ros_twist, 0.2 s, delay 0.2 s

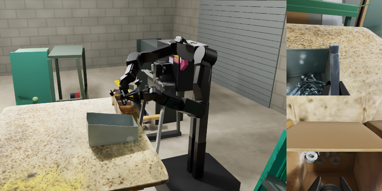R 509 -28 104, 1 2 -100, -12 -99 -2, 20. L 566 222 253, 91 -39 -13, -37 -91 17, 9. Camera 988 1687 817, -32 -88 -34, -94 34 0

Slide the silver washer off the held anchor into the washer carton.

right_twist: {linear: {x: 0.003, y: -0.007, z: -0.075}, angular: {x: 0.01, y: -0.01, z: 0.01}}
right_gripper: {position: 0.000}
left_twist: {linear: {x: -0.020, y: -0.078, z: -0.019}, angular: {x: 1.22, y: -0.72, z: -0.54}}
left_gripper: {position: 0.000}
